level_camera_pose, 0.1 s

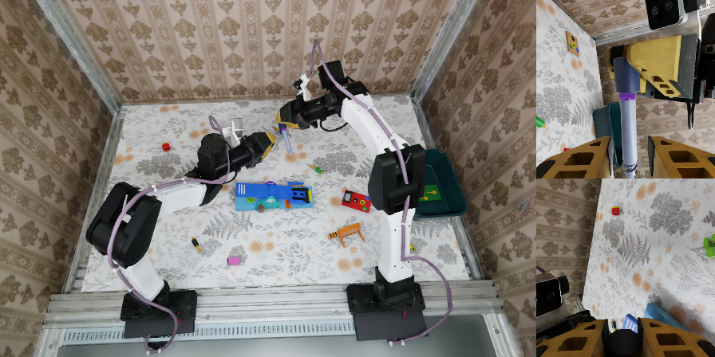R 21 718 596, -85 52 9, 53 81 26, 21. L -9 721 526, 83 10 55, 20 -97 -13, 24. Camera 939, -2 87 49, 100 2 0
R505680399415552509553581526021 L498680382583510555520403487024

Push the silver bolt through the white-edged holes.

R506680400416553509553581525007 L498681381583511554521403488027
